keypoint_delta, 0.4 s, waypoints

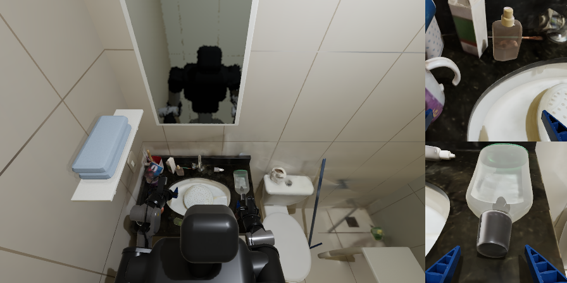R 204 1081 452, -9 50 86, 100 1 10, 63. L -249 1019 512, 12 59 80, 99 -1 -14, 101. Camera 1114, 1 76 65, 100 -1 0

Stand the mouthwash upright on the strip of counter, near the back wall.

R498510522507500501493500500
